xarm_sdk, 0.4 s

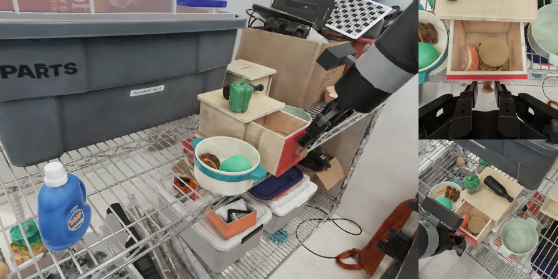R 564 -100 96, 42 3 -91, 9 -100 1, 26. Camera 360 371 346, 62 -60 -51, -65 -75 9
arm.set_servo_cartesian([563.6, -99.9, 96.1, 179.6, -24.9, 5.3])
arm.set_gripper_position(261)

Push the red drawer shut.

arm.set_servo_cartesian([569.6, -99.3, 94.9, 179.6, -24.8, 5.3])
arm.set_gripper_position(262)
